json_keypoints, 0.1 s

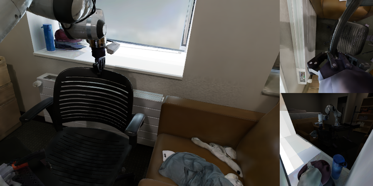R 670 342 63, 3 -4 -100, -88 -48 -1, 27. Camera 13 -419 507, 71 51 -48, 62 -78 8
{"arm": {"points": [665.7, 346.3, 182.9, 690.1, 353.2, 63.3, 649.2, 331.0, 62.7]}}

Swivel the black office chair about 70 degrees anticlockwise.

{"arm": {"points": [666.6, 354.2, 182.0, 675.4, 359.5, 62.0, 658.2, 349.0, 62.0]}}
